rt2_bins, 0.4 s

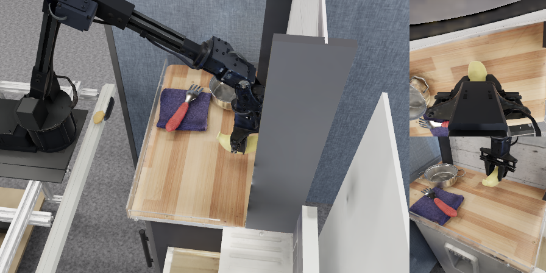R 370 -8 59, 3 0 -100, -20 -98 -1, 26. Camera 372 -522 711, -8 62 -78, 99 13 0

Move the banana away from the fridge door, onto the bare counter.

0 139 139 124 128 128 128 255
